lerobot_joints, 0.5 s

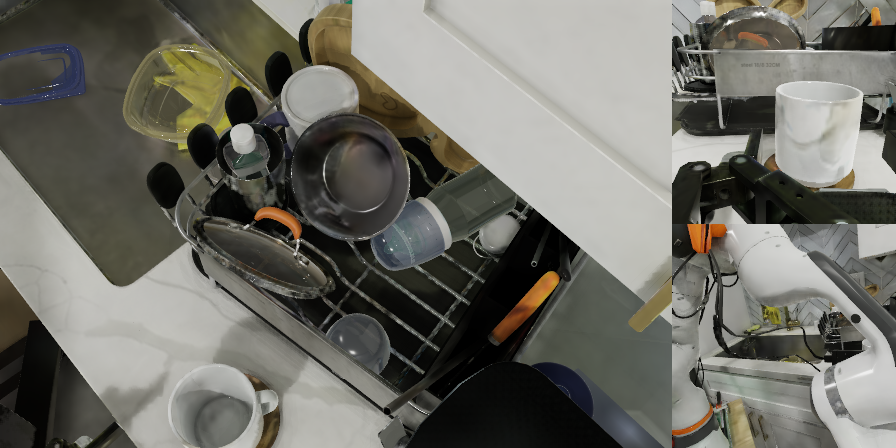R joints -14 25 -34 -131 101 78 29, 532 -185 79, 75 67 1, 67 -75 0, 87. Camera 692 -313 780, 3 46 -89, 100 -7 0
{"j1.pos": -14.2, "j2.pos": 24.8, "j3.pos": -34.4, "j4.pos": -130.9, "j5.pos": 100.6, "j6.pos": 77.8, "j7.pos": 28.7, "grip.pos": 100}

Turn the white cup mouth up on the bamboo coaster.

{"done": true}
